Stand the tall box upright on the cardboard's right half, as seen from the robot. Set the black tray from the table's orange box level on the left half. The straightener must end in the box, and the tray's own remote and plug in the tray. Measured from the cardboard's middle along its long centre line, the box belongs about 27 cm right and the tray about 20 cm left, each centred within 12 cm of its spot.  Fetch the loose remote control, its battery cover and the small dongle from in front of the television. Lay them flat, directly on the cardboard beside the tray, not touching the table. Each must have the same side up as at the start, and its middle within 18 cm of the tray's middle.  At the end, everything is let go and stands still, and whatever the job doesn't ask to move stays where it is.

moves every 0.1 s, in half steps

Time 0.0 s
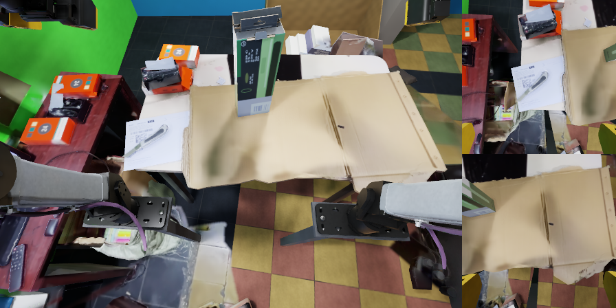C565 R584565336502587549600500496093 L423566346501589546600501495093

R496516512495504508500 L482514502498498501478
R492532524490508514500 L463528504498496501479
R484558543481516526500 L435552505497494502488
R477576557477522535500 L418560509498496504500
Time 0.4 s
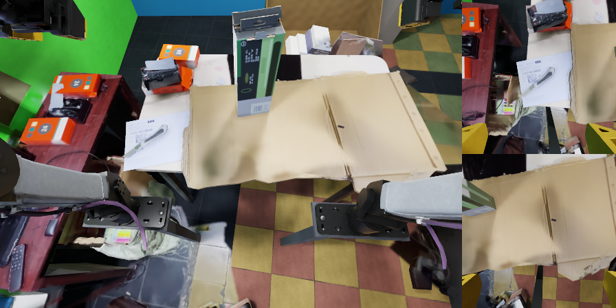C565 R584570339499590543599505491093 L415573345498591542600502501072

R464590570472530546500 L400572506500498504500
R455596575468536551500 L387580507500500504500
R447598578464542556500 L374590499500500504500
R442596577461544558500 L369594495500504504500
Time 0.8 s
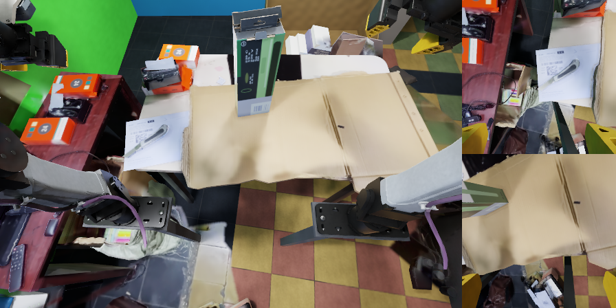C565 R580588350484596524593523472093 L395588341493593537599504509072

R439586576459548559500 L370594480500506504500
R436574575461548558500 L370592473500506504500
R432570573461550558500 L374590461500508504500
R426570567456550558500 L378590452500508504500
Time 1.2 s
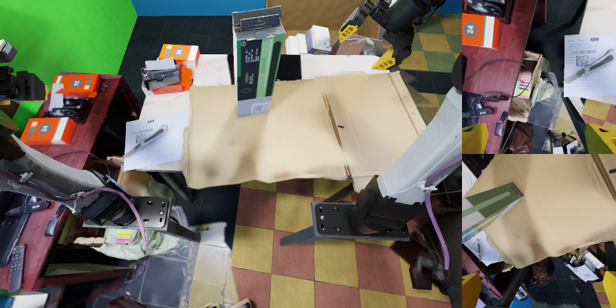C565 R573604362464593510576536446093 L373604333491595531599505515072

R424570564452548556500 L382592437499508503500
R423568562450548555500 L387592429499508503500
R422564553450546552500 L394594418498508501500
R423560546449544551500 L402594411498508501500
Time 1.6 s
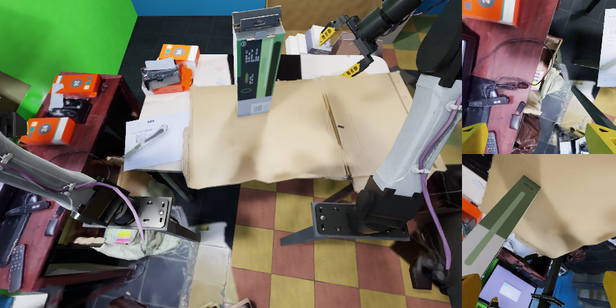C565 R566617372447585501556537426093 L355618320490596527598505518072

R424554541450540548500 L411594400499508498500
R425552542452538544500 L419594393499508498500
R425548535453534541500 L428592385498506497500
R426546532452532540500 L431586383499506498500
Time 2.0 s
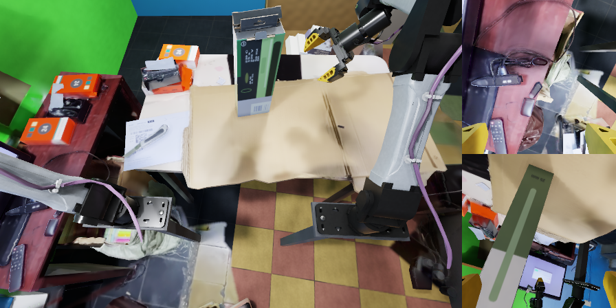C565 R556629380431572496534527410093 L341637297492597522597503522072

R429544530454530536500 L434578379500506500500
R433544528456528535500 L435574373498504501500
R436540521456526532500 L448576365498504501500
R438536522460524530500 L460580360499504498500
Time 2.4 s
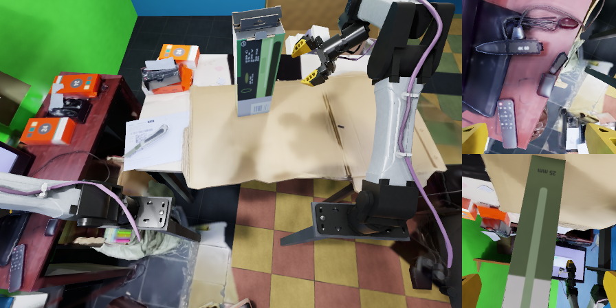C565 R548639386422562494520516403093 L332651274492598520597502526072

R445530518465522527500 L474584356497502495500
R449526513467518523500 L481588354497502495500
R458518508471516521500 L491594364496502493500
R465514508474512519500 L498600372496502493500
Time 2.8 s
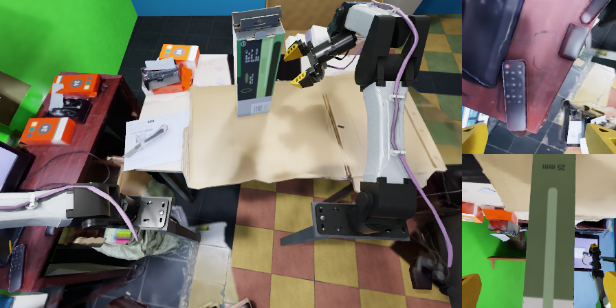C565 R543643389418557494513508401093 L328664252493598518595501530072

R472506501479510515500 L499602401499504494500
R478502495482506513500 L498602426499504494500
R481498488481504512500 L495588458501506494500
R483498487483504511500 L492576479501506494500
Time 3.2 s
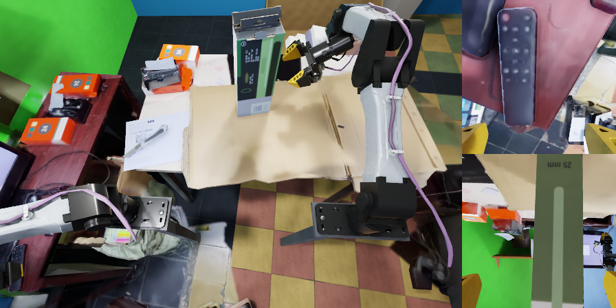C565 R542644391416554495510506401093 L327682237494599516595500532072

R482500486483502511500 L497546495502506496500
R482500483483502511500 L502524499
R485502483485502510500 L507508503
R490500485487502506500 L506506506
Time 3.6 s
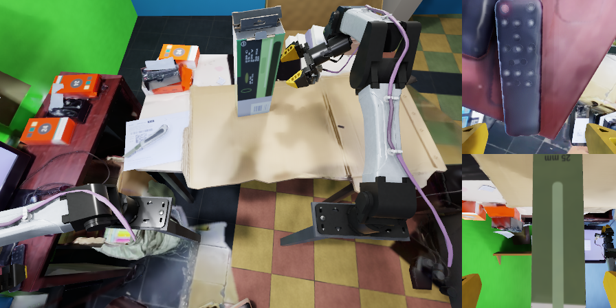C565 R540644390414551494509503400093 L326686236494599516595501530072

R495498489490500504500 L506506506504502495500
R499500491494500501500 L508506505503502493500
R501502494 L510506505503502493500
L515508509505502492500
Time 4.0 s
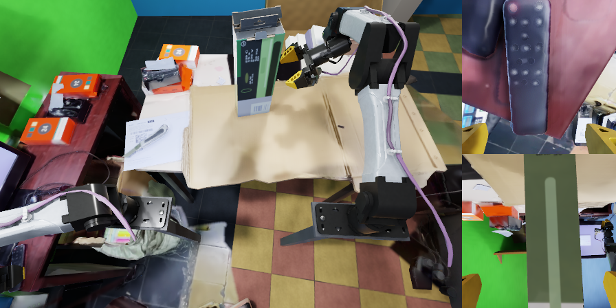C565 R540644389414550492508499400093 L325686235493599515595502530072

L520506509505500492500
L514504508503500493500
L509500506
L505500504
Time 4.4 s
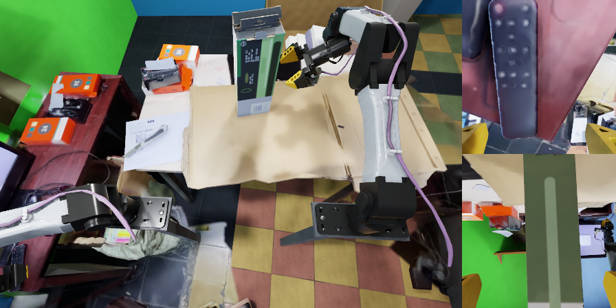C565 R540644389414550492508498400093 L327686236496598517596499530072

hold
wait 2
R490500499 L492504503
R478500495502496499500 L484506508
R461500491502494499500 L473510510
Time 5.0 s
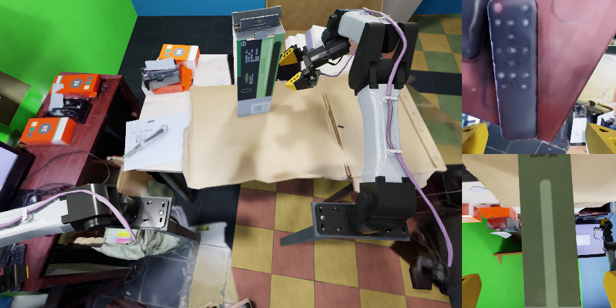C565 R539646388414549490509497400093 L326687236497598517596498529072

R448492492504492500500 L465512515500502500500
R438488492506490499500 L465510520
R436480495509490499500 L472508520
R441472499512492500500 L483510515
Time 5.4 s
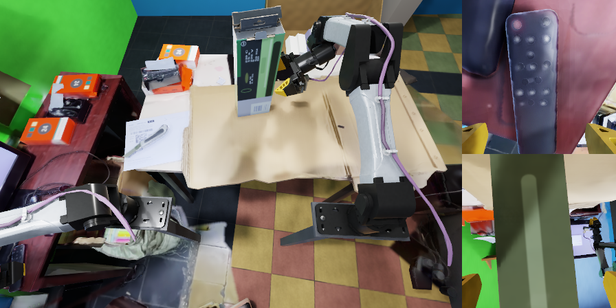C565 R529649383415549483516493401093 L322689238496599517596499527072

R449466501512494500500 L492516510
R459460507514498500500 L495526508
R468452513515498502500 L495532508
R481450519517500501500 L490530506
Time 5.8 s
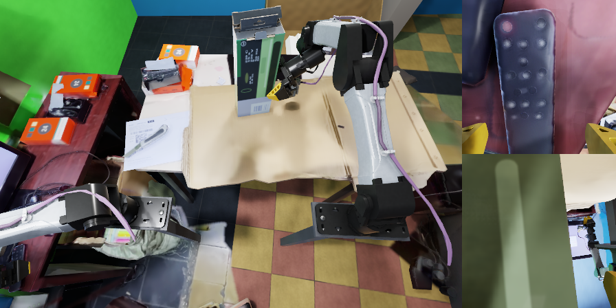C565 R523651380416549479519492402093 L323693239499598518596496527072

R489452524515502502500 L484526505
R493452523515502502500 L480512503497498507500
R495452522515502502500 L477504500498498508500
R495452522515502502500 L478500499498498508500
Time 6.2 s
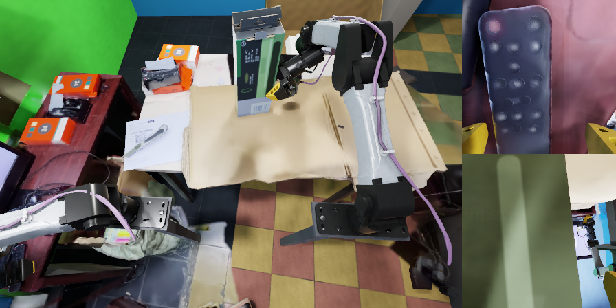C565 R522651380416550479520493402093 L323696240500598518596495527072

R495452522515502502500 L478500499498498508500
R496456519513502501500 L478500499498498508500
R496470512508502502500 L478500499498498508500
R498490504 L481500500497498507500
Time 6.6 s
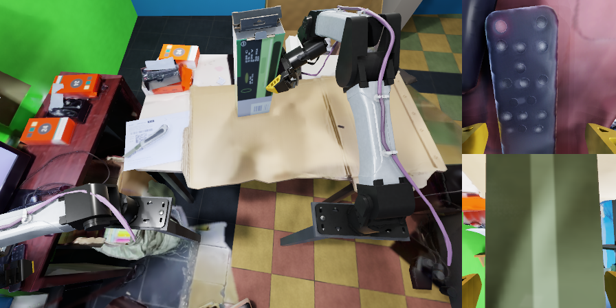C565 R522644384415550484518500402093 L322696240498598518596497527072

R498506497 L487500501
R498510497 L491500501
R498508497 L496500500
R499508498
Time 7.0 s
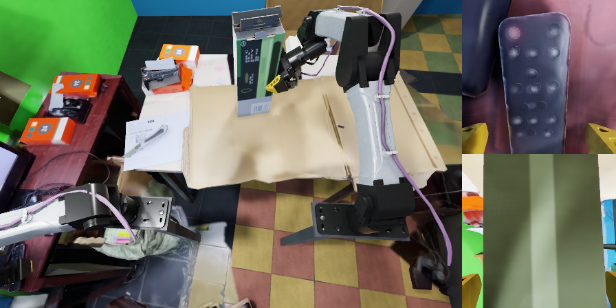C565 R522644383415550484518500402093 L321696240496599517596499528072

R501506497
R502506499
R502506499
R502506499
R502506499
R502506499
R502506499500500500460 L502500499500500500460
R502506499500500500460 L503498501500500500460
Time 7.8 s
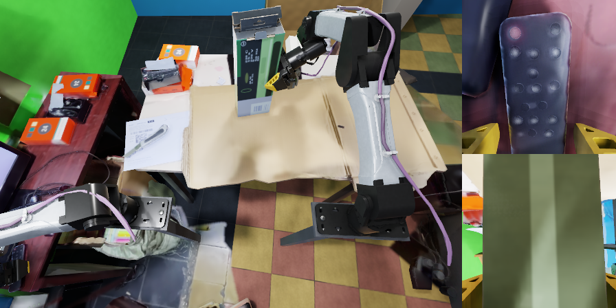C565 R522644383415550484518500402068 L321696240496599517596499528047

R502506499500500500460 L503498501500500500460
R502506499500500500460 L503500501500500500460
R502506499500500500460 L503500501500500500461
R502506499500500500460 L503500501500500500461
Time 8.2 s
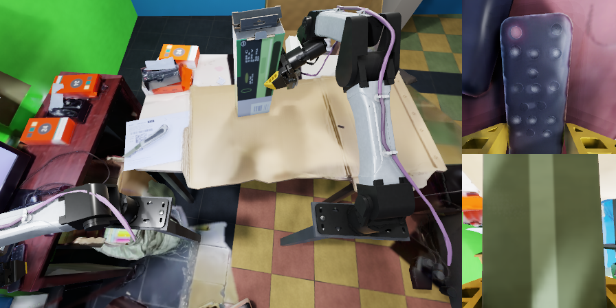C565 R522644383415550484518500402060 L320696240496599517596499528040

R502506499
R502506499 L504500500
R502504499
R502504499
R502504499
R502504499
R500504500
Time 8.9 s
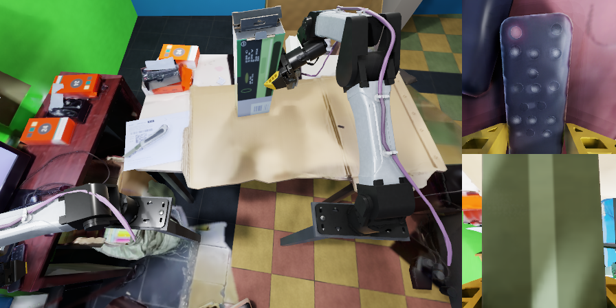C565 R522644383414549484518500402060 L320696240496599517596499528040

R502504499
R500504500
R500494500 L509488504
R502482499 L517476504
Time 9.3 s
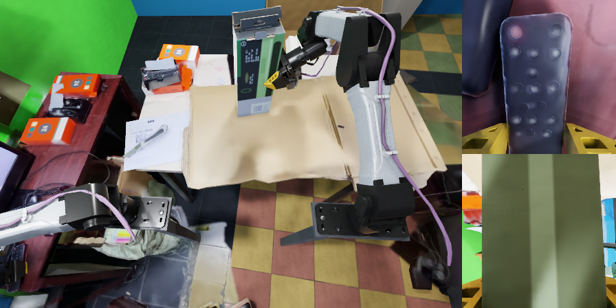C565 R522644383414549484518500402060 L321696240496599517596499528040

R502464499 L530448507
R502446499 L535420507
R514426503499502498490 L530374529499502503490
R528404506499506498490 L509336544496504512490
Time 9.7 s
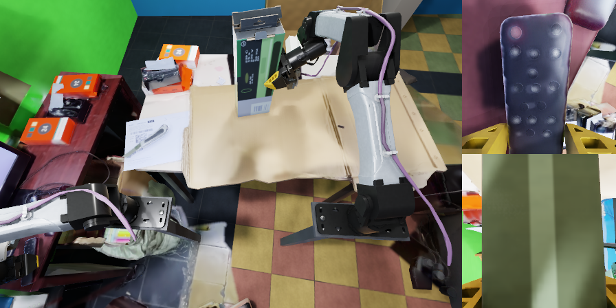C565 R522644383415550484518499402060 L334689245503598519596492528040

R562402513499514498490 L474346594495510515490
R595402520500522500490 L452376646495514515490
R629404525503530501490 L451428689498516508490
R648406525506534501490 L472464704500512500490
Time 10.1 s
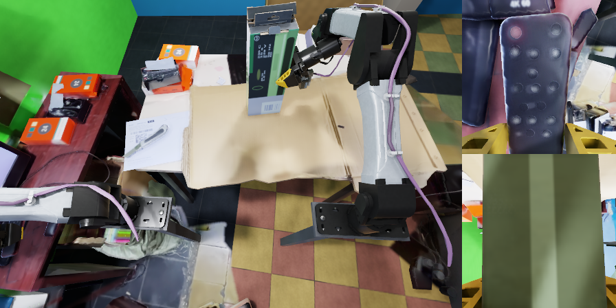C565 R535643385415551490509495400060 L329673269500599517599497516040

R648406521507536503490 L483474695500506500490
R639408519509534504490 L486470686500502504490
R629408514512532504490 L498470685500500507490
R625408511515532505490 L506468687501500509490
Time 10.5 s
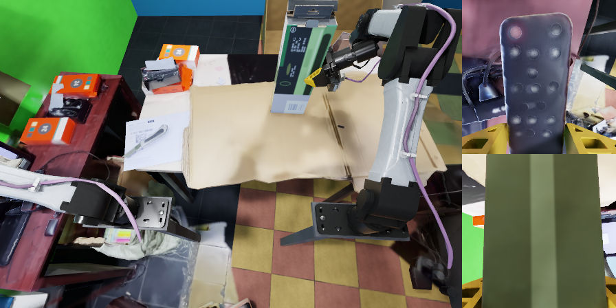C565 R556643385415553503492491401060 L331673297504599517600495508040

R626406506518532505490 L521466688501500509490
R631408503519532504490 L533466685501500509490
R633408497521534503490 L546464679502498511490
R634408492521534503490 L555462678503498512490
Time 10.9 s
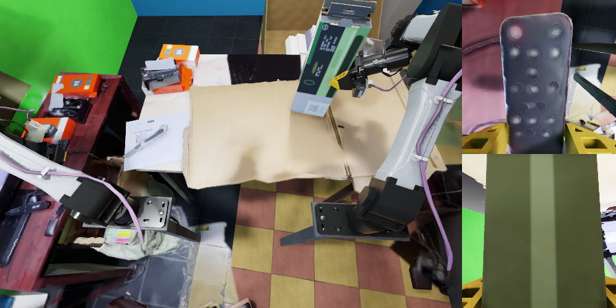C565 R580643382417553519472490404060 L344673331507599515600493500040

R630410482520534502490 L568462672503496512490
R629410480522534501490 L577460669503496512490
R625408474522534501490 L592458662506496513490
R625408469521534499490 L599458658508496514490
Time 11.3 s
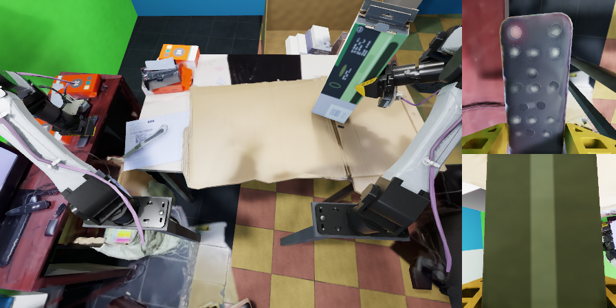C565 R600643374422553534455490411060 L364674355508599512600493494040

R621410464521532496490 L608456650510496512490
R618410459522532498490 L616454644510496512490
R607408456521532496490 L627452635512496511490
R600410456521530496490 L634452631513496513490
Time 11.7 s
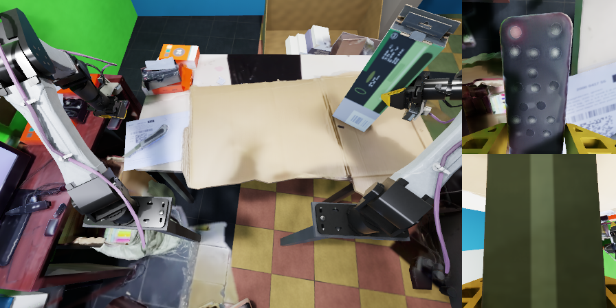C565 R618643364430554547440491421060 L390673372508599509599493488040

R584408461521526496490 L644452620515496512490
R575410469521524496490 L651452613516496511490
R561410476521520496490 L659454596515498509490
R554410480521518496490 L666456587516498507490
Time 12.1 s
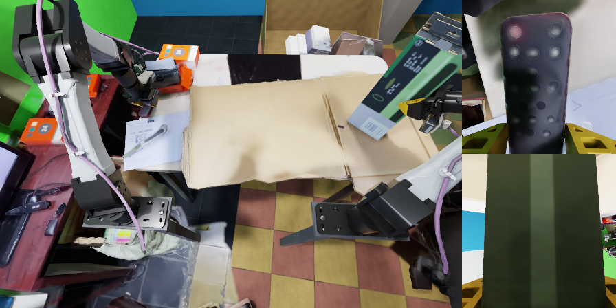C565 R629643356436554555431491429060 L419672383506599509598496482040

R544410487520514494490 L673458569516498507490
R538410493520512494490 L678462554513498506490
R527416502520508494490 L680466531510500505490
R518422510520506494490 L683468520510500505490
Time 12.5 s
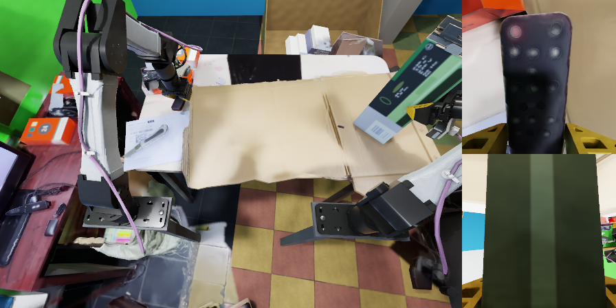C565 R633643353439554558427491432060 L451669387506599512597497475040

R514428515520504494490 L676476503509500504490
R514432515518504496490 L671482487507500503490
R515436517518504496490 L642506482505498504490
R515442517518504496490 L619526482505498504490
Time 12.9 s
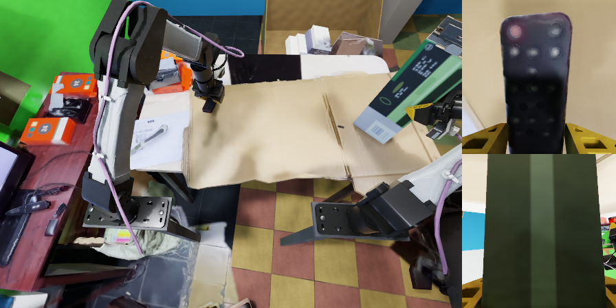C565 R633643352439554558427492432060 L477668382507599513595497469040

R515444517518504496490 L568546495503494505490
R515448517518504496490 L534556512507492503490
R515446517518504496490 L514542529510492501490
R515446517518504496490 L506528543514492500490
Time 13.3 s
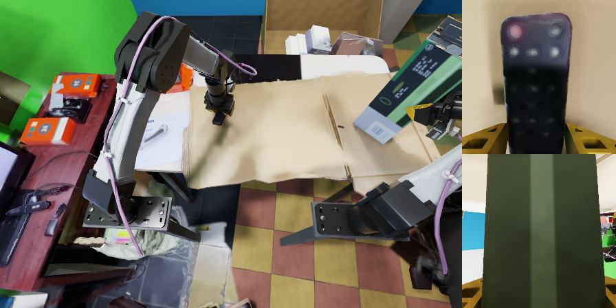C565 R633643352439554558427492432060 L485678375505600507595498468040

R515446517518504496490 L508514547516494499490
R515446517518504496490 L509510549516496499490
R515446517518504496490 L510510546516496499490
R515448517518504496490 L510510546516496499490
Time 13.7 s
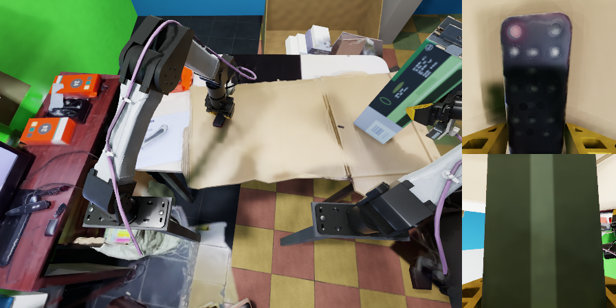C565 R633643353440554559427493432060 L485682375504600508595498469040

R512448516517504497490 L509508544513496499490
R508450514516502499490 L508508542513496499490
R502456511512502504490 L508508540512496500490
R496470509507502507490 L505506535512496500490
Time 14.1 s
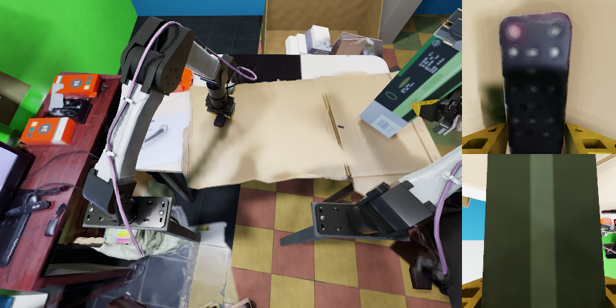C565 R635639354443552563426501432060 L486683376505599510595498469040

R493484504503502508490 L504504533510496501490
R496490500499500506490 L504504533510496501490
R497494499 L503504531510498501490
R498496501 L503504531510498501490
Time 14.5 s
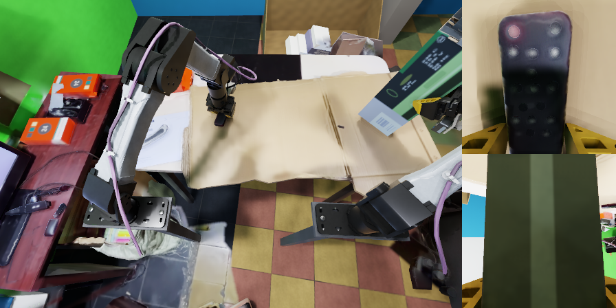C565 R635637354442550564426499433060 L486683378505599511595498469040

L502502525508498502490
L500500519506498501490
L499498513
L499498510
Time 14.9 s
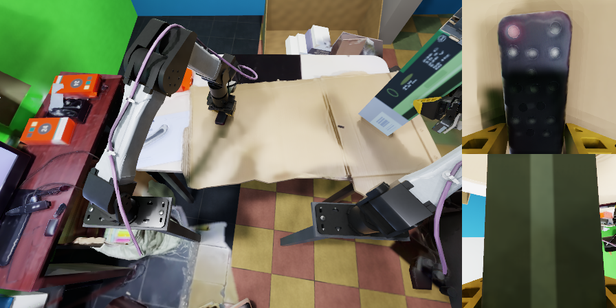C565 R635637354441550564426499433060 L487684379505599513595499470040

L497498507
L497498507
L499498506
L499498506
L499498506
hold
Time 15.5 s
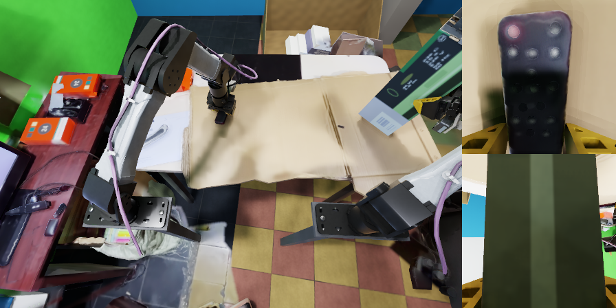C565 R635637354441550564426499433060 L486684380504599514595500470040

hold
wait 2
R502506499 L500500500500500500540
R502510499 L500500500500500500540
R500516500 L502496499500500500540
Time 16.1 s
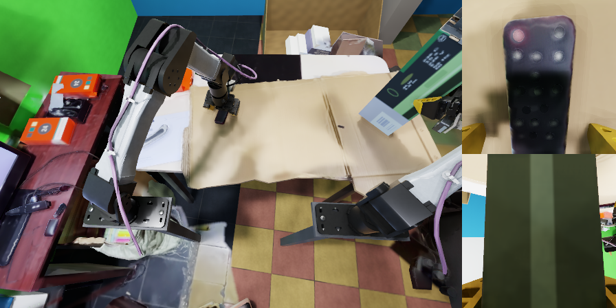C565 R635637355442550564426499433060 L486684381504599515596501471078

R500520500 L503488493499500498517
R500526500 L505472492497502499512
R499530498 L505456492497502499505
R500534500 L497424495498502497500
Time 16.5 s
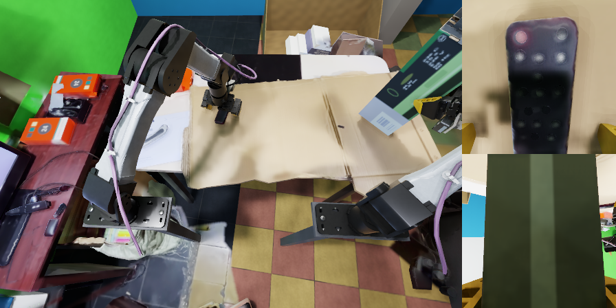C565 R635637355442550564426500433060 L486684381504599515596501471092

R499538498 L492390498
R499542498 L451372509504510488500
R498546497 L415372515509516480500
R498548497 L372410514514526473500
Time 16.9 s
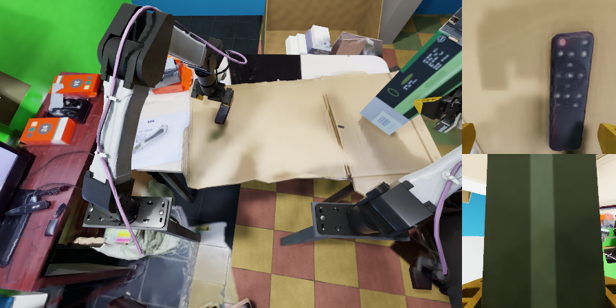C565 R636637355442550564426501433060 L475670384507598519596499471092

R495550496 L354446516519534467500
R492552495496500505490 L358468506526546462500
R492554495496500505490 L369468506534554460500
R491554494494500506490 L383456505544562458500
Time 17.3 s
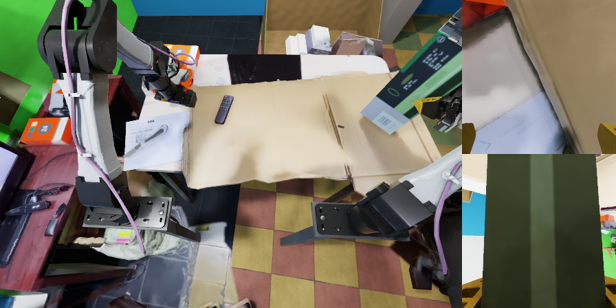C565 R636637355443550565426503433060 L443672384521595522592488463092

R491556494494500506490 L387444505553564457500
R491556494494500506490 L389440492559566458500
R491556494494500506490 L389440477561568462500
R490554492494500506490 L396446462561568466500
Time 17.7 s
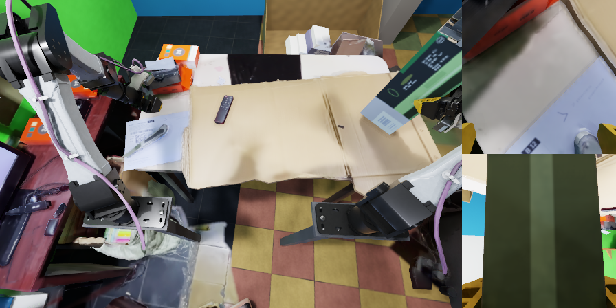C565 R636638355443550565426503433060 L415669383540584537581486443092

R490552492494500506490 L403458447558566468500
R490552492494500506490 L428474460550560471500
R490548492494500506490 L450484472543554471500
R490532492496500505490 L486488504532546473500
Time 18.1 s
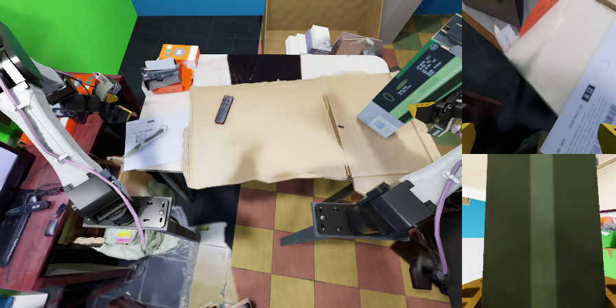C565 R635643355442550564426500433060 L391669380551573546568499426092

R497514495 L511486533524538473500
R498504497 L535484556514528473500
R498504497 L546486566506518472500
R498504497 L558488563499512472500
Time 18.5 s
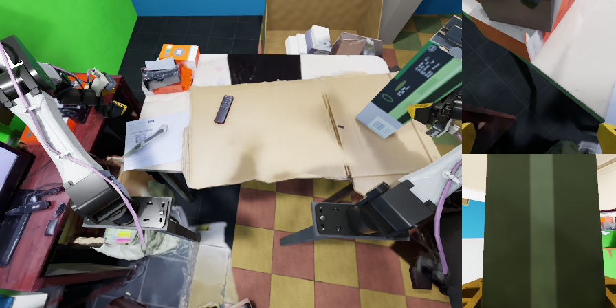C565 R635643355442550564426500433060 L386671392556568547559507419092

R498504497 L563490555496510472500
R498504497 L561490544492506472500
R499504498 L553490535492502472500
R499504498 L552490526490502473500
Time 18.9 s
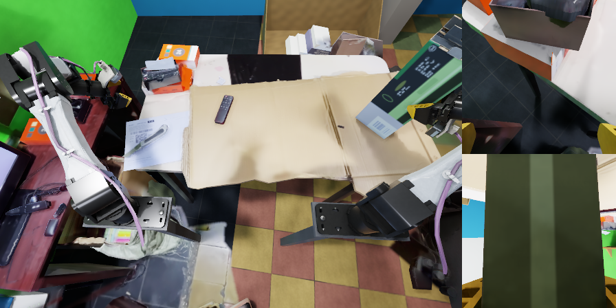C565 R635643355442549565426500433060 L388673402557567547557508418092

R499504498 L552490522490502473500
R499504498 L552488519491502475500
R499504498 L552488515491504475500
R499504498 L551488510491504475500
